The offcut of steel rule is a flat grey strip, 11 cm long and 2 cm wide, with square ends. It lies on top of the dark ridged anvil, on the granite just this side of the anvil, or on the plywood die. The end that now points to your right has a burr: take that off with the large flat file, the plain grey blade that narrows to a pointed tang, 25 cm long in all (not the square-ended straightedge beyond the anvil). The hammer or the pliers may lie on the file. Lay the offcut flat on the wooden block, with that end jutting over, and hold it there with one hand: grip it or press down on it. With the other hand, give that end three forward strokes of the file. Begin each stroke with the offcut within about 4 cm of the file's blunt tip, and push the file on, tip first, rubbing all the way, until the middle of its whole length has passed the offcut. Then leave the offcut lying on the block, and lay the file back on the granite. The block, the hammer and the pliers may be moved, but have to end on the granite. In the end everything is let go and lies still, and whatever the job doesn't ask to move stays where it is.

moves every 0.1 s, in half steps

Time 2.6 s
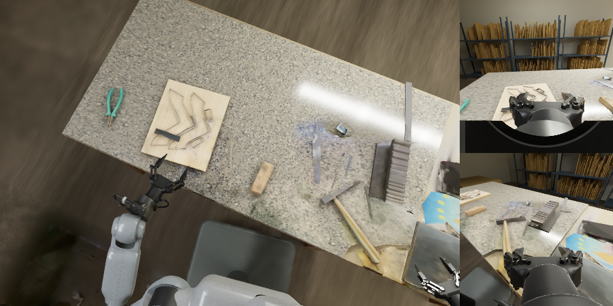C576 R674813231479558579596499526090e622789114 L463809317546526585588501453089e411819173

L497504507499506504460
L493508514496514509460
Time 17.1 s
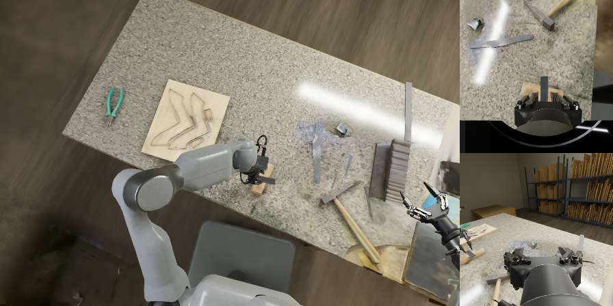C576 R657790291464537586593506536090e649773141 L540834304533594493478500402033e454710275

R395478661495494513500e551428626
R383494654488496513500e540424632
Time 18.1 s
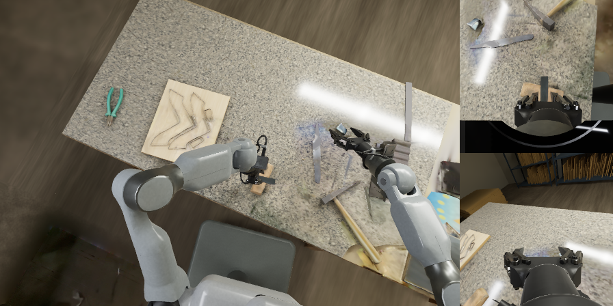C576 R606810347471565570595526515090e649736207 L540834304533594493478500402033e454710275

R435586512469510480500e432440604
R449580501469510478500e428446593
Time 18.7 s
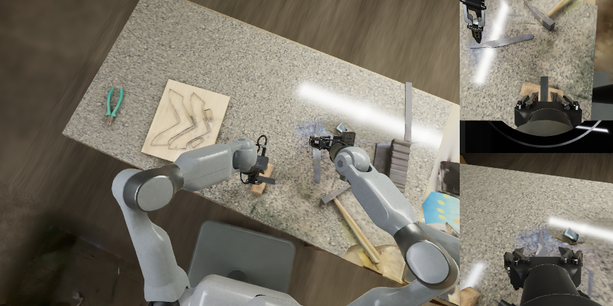C576 R596830344493585552600509498090e631724229 L540834304533594493478500402033e454710275

R492528483486504484500e453478537
R498520488491504488500e465486526
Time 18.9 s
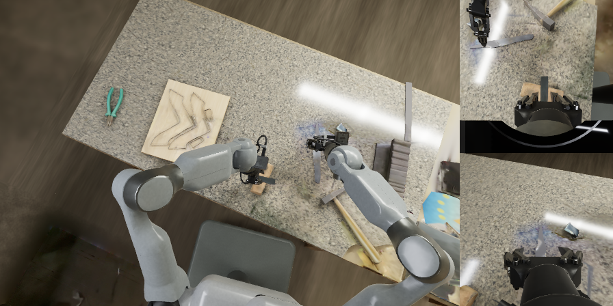C576 R595834342500588547600503495090e626721233 L540834304533594493478500402033e454710275

R499510494494502491500e477492517
Re490496508
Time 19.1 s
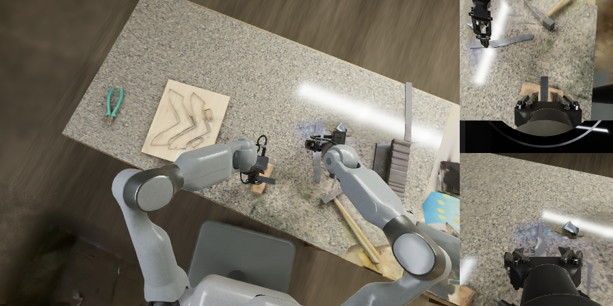C576 R595835342502589545600500495090e624720234 L540834304533594493478500402033e454710275

hold
hold
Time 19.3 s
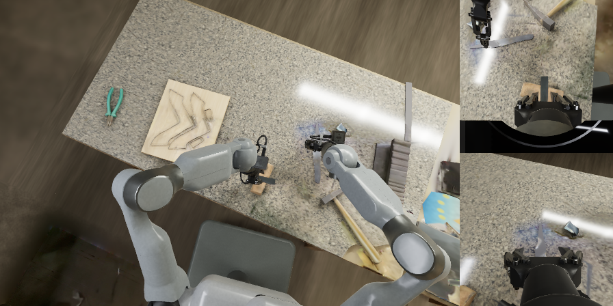C576 R595835342502589545600500495090e624720235 L540834304533594493478500402033e454710275

hold
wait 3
R500520502500500500460 L500500500499500494466
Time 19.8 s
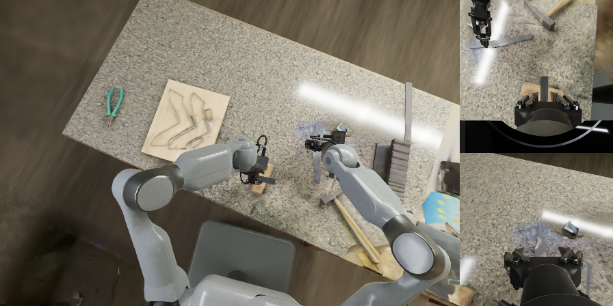C576 R595835342502589545600500495085e624721235 L540833304534594492478500402028e453711275

R498540502500500500460 L500500500497500486466
R498550498500500500468 L498502500495500478477
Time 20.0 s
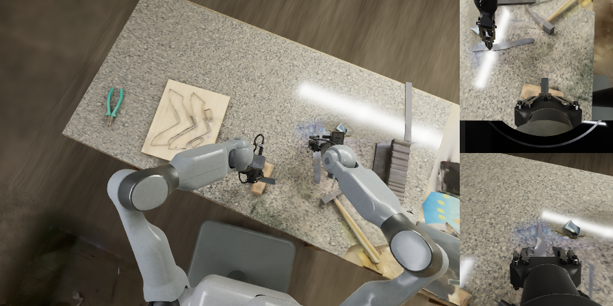C576 R595838342503589545600500495061e624722236 L541833304538592492478500402004e451711275

R497548497500500500487 L498504498492500473500
R498532498 L496506499491498469500
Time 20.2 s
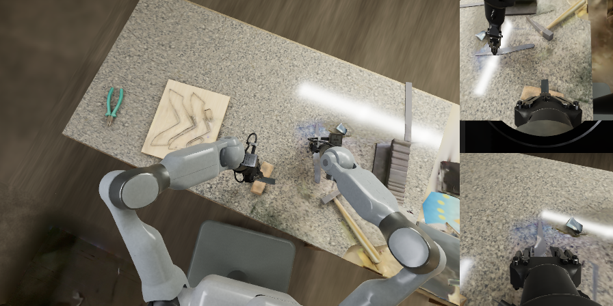C576 R595843342503589545600500494049e624724237 L541832304550586489478500402000e443716276

R496522499 L496506499491498469500
R498508502500500500460e510516500 L495508497492500471500
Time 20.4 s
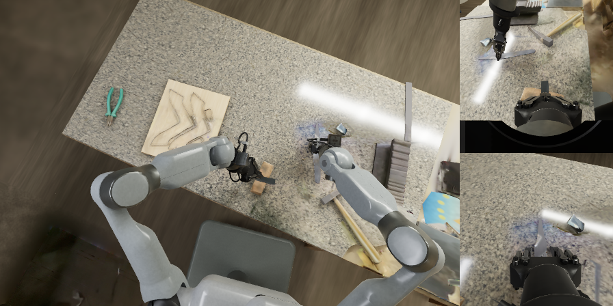C576 R595844342503589545600500494048e624725238 L541832304557581488479500402000e438719276

R498502500500500500460e512514498 L497508497492500473500
R498502498500500502463 L496514499494500481500
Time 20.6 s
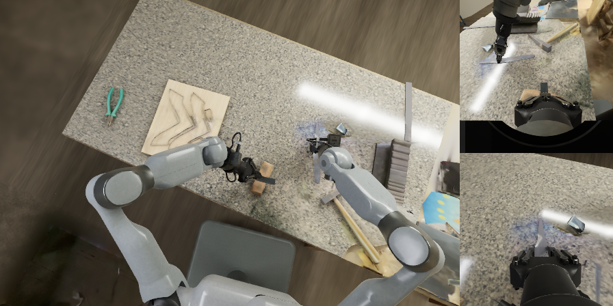C576 R595844342503589545600499494033e625726238 L541833303567573485478500402000e432724276

R500502498500500502468 L496518501498498488500
R500502498500500502468 L498518500
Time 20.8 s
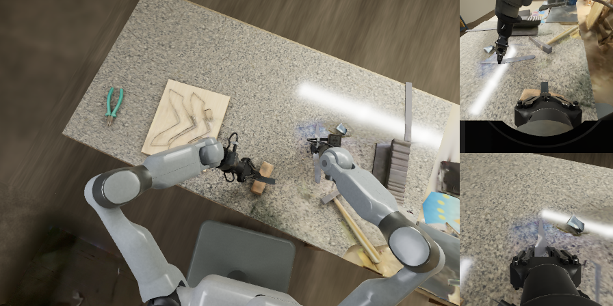C576 R595844342503589546600500494033e625727238 L541834304569571485479500402000e431726276

R498502498500500500468 L498516498
R498478498 L498510498
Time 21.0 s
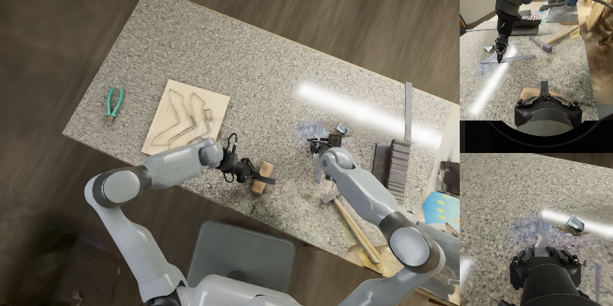C576 R595844342503589545600500494033e625726237 L541835303569570485479500402000e431727277

R498456498 L498506500
R490430502503500503490 L498506500
